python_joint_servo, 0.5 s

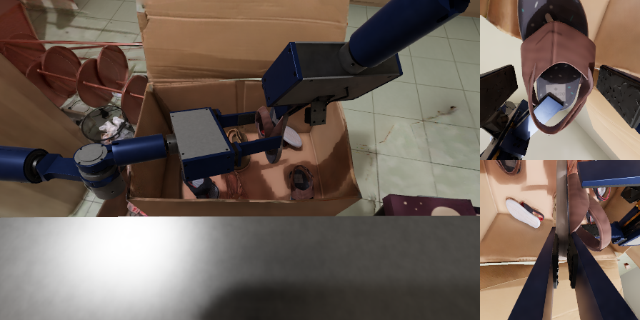R joints 21 74 4 -104 93 78 -102, 396 -81 288, 31 29 -91, -27 94 21, 7. L joints 25 60 7 -121 14 21 83, 380 -48 248, 30 -94 -17, 88 34 -33, 84. Torso joints 391. Base. Head 0 63. Camera 119 0 628, 45 0 -89, 0 -100 0
right.servo_j([0.361, 1.297, 0.075, -1.815, 1.629, 1.353, -1.786])
right.gripper.move(0.007)
left.servo_j([0.440, 1.044, 0.120, -2.109, 0.242, 0.371, 1.442])
left.gripper.move(0.084)
torso.move(0.391)
base.move(0.000, 0.000, 0.000)
head.move(-0.001, 1.098)

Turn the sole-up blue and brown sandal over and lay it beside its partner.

right.gripper.move(0.000)
left.servo_j([0.440, 1.074, 0.120, -2.083, 0.239, 0.377, 1.441])
head.move(-0.001, 1.096)
